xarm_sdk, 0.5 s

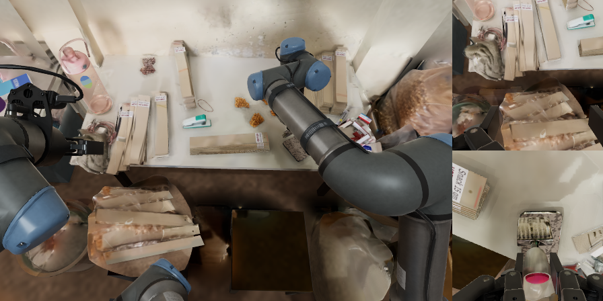R 666 -201 121, -28 -18 -94, 54 -84 0, 28. L 371 371 431, 48 2 -88, 0 -100 -3, 88. Camera 74 39 958, 49 1 -87, 3 -100 1
right.set_servo_cartesian([665.7, -201.0, 120.8, -179.9, 19.4, 32.9])
right.set_gripper_position(270)
left.set_servo_cartesian([370.5, 371.1, 430.8, -178.4, -28.5, -0.8])
left.set_gripper_position(850)

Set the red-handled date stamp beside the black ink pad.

right.set_servo_cartesian([672.8, -193.5, 123.7, -180.0, 28.7, 33.0])
right.set_gripper_position(0)
